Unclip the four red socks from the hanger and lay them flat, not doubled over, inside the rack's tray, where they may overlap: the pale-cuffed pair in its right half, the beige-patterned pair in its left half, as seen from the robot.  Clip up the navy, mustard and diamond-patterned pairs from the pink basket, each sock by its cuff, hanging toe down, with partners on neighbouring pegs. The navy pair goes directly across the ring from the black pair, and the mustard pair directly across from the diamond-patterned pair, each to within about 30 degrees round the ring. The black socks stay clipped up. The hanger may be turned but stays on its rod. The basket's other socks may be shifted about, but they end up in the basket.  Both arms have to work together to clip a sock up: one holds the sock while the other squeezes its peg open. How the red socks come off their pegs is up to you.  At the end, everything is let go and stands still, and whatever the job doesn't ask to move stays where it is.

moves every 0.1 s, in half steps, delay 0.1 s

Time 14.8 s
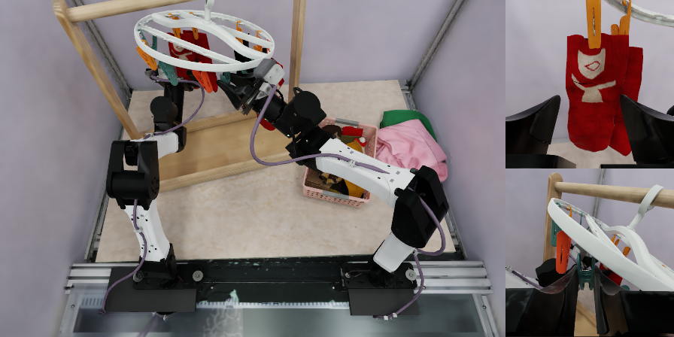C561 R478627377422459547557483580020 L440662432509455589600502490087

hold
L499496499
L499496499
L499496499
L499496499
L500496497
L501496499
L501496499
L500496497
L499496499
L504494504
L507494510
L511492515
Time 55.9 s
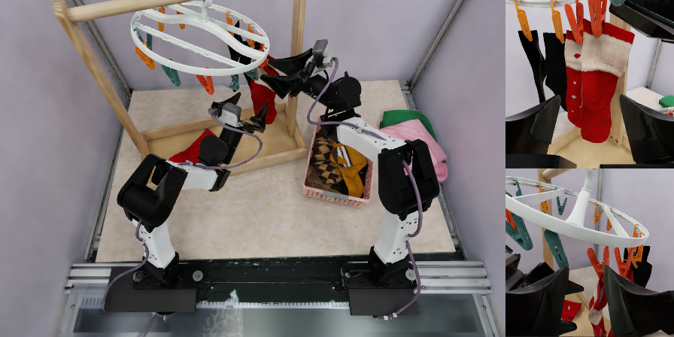C561 R503642400416457532538495592050 L495666399543455578588502452086

R502510523500532497500 L548530540493520507500
R508512526499536496500 L542562545485516511500
R511512523499534496500 L537566542484512512500
R505504520499530496500 L524558532485508511500
R501502518497524497500 L515554522485506511500
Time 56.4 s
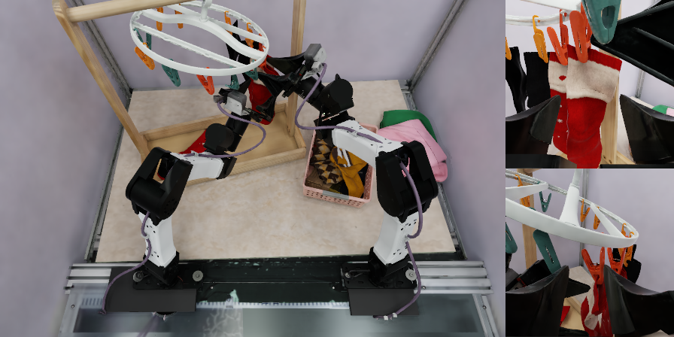C561 R501643403421457543551492586050 L501663403548452573584502446086

R498502516497520497500 L509550516488504511500
R495498513497514497500 L508550514488504511500
R497492514499510499500 L507548516488502511500
R495488515499506499500 L507548516490502510500
R492486515 L505546514490502510500
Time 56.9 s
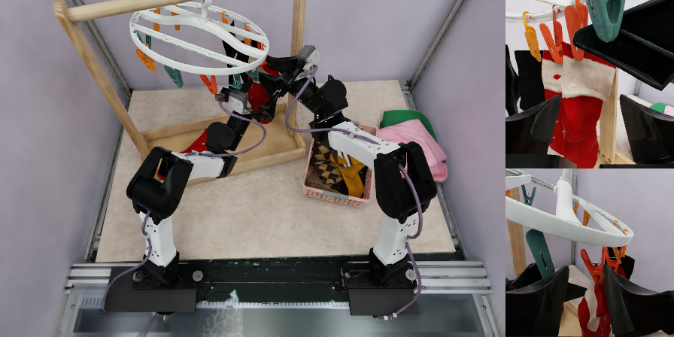C561 R500644405424458549557491582050 L502665404550454573583502445086

R490494515 L504534510493502507500
R490508515 L501518504
R492518515493504498500
R495518513493504498500 L500494497
R498514513494504497500 L499494499
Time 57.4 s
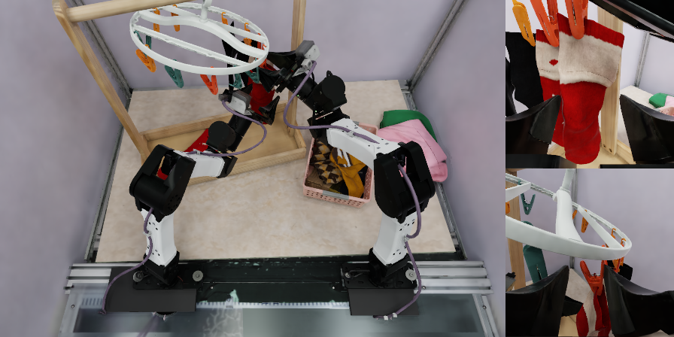C561 R499641406425456549558491581050 L503671406552459575583502444086

R500514511 L499494499
R500514511 L499494499
R498510510 L499494499
R498506507 L499494499
R500504506 L499494499
